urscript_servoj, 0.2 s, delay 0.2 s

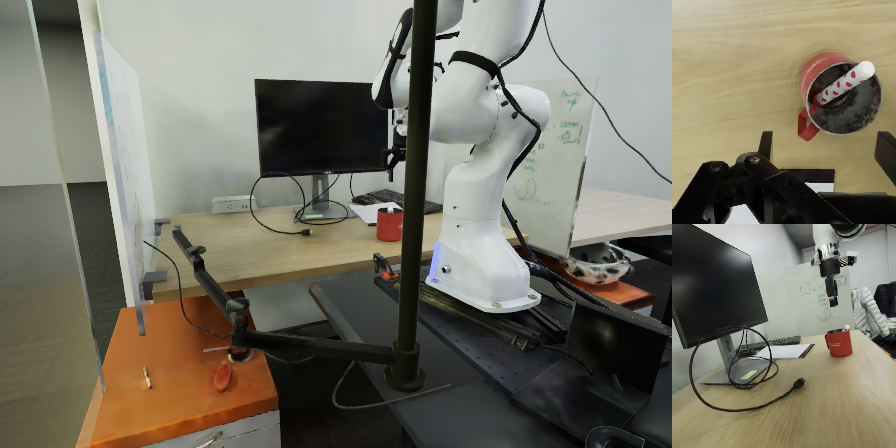R joints -13 -3 -2 -145 0 143 -7, 445 -113 193, 2 0 -100, 15 99 0, 76. Camera -583 533 385, 89 -36 -27, -37 -93 1
servoj([-0.2237, -0.0584, -0.0269, -2.5351, -0.0032, 2.5023, -0.1250])
rq_move(36)

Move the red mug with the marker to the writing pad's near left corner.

servoj([-0.2252, -0.0545, -0.0269, -2.5407, -0.0137, 2.4929, -0.1181])
rq_move(1)
